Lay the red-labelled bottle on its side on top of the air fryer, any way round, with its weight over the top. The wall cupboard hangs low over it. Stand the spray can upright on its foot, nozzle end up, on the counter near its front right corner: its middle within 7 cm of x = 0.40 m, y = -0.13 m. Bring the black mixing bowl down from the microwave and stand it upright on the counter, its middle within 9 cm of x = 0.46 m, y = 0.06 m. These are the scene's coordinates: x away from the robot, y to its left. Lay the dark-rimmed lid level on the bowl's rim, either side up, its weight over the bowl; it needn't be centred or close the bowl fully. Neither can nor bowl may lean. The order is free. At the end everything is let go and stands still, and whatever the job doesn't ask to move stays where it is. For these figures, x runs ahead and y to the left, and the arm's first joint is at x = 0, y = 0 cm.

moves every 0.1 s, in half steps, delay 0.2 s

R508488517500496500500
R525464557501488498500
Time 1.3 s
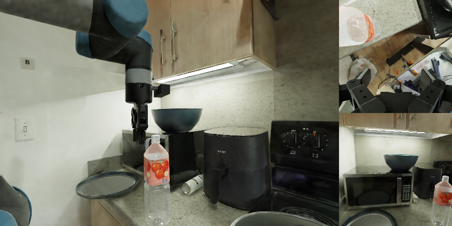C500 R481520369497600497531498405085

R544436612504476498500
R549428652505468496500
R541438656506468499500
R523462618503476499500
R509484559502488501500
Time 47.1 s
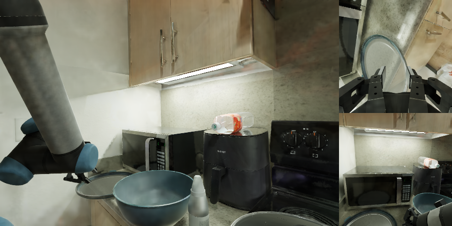C500 R420563424525576561473566429036

R430560516507494500500
R457538508
R479518503
R495504504
hold
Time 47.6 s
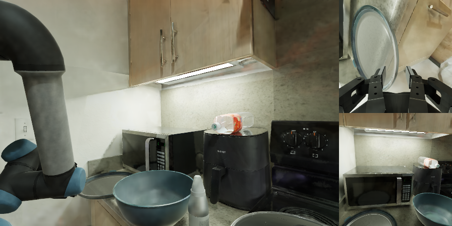C500 R404577429522572566477570432036

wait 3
R502510508501500498494
R505518515501500498494
R507526519501500498495
R508524520
R508526520
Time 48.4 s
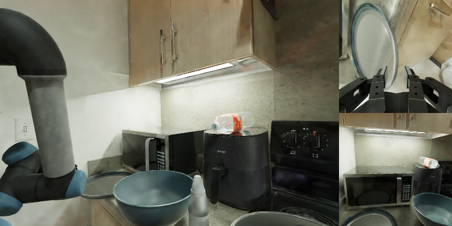C500 R404579431523571567477570433030

R508520517
R508520517
R508520520
R508524524
R508524524
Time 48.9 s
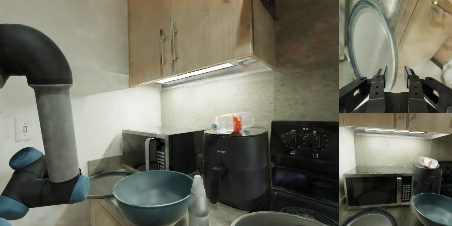C500 R406584435523571567477570433030

R505516515
R507516514
R506518516
R509524523
R509524523
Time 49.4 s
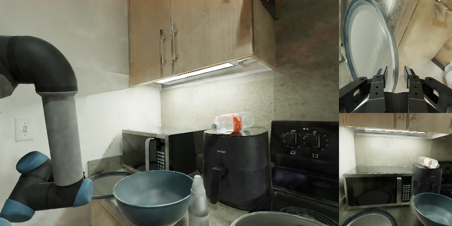C500 R407588439523571567477571433030

R507516514
R503508507502500501470
R500500500502500501470
R500500500500500500473
R503502499498500499488
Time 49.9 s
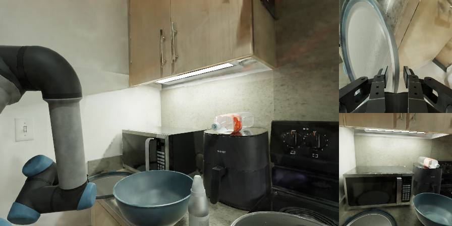C500 R408592442523571567477571433020

R503502499500500500488
R501502498500500500488
hold
hold
hold
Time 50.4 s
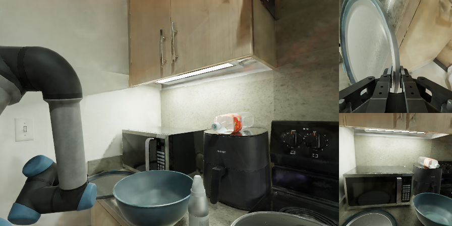C500 R408591442523570567477571433012

hold
R500480500491500503490
R499460502480500506490
R488432475482500505490
R476422446493500503490
R480444451
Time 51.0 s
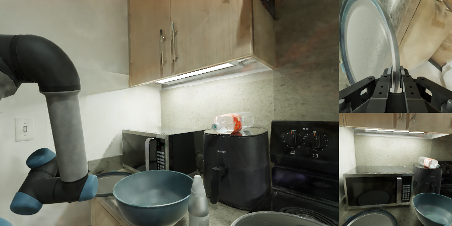C500 R408588442522576562476565428012

R490472479
R499496502
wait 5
R505462477504502498490
R510428452508502495490
R515402429510502495490
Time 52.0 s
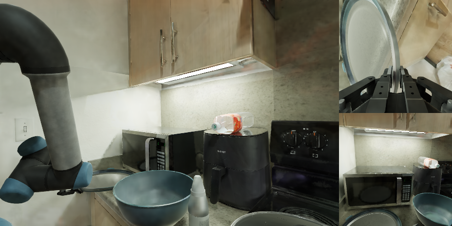C500 R405579435521577561476564427012

R517406427510502495490
R518416418508504495490
R520424411504504498490
R521434402503504499490
R522436400500504500490
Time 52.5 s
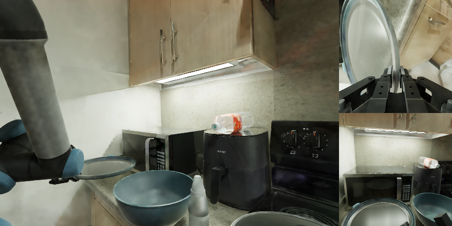C500 R409560420525571565476570432012

R522440400500506500490
R522438400
R524440398500504500490
R524440398500504500490
R517464434
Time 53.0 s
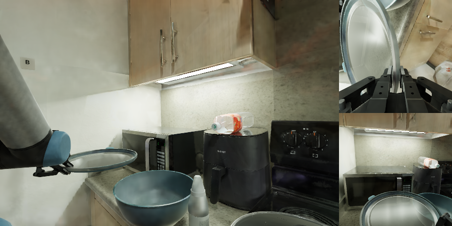C500 R414545398527571565474570434012

R507486471
R501506498
R499506497
R501504498
hold
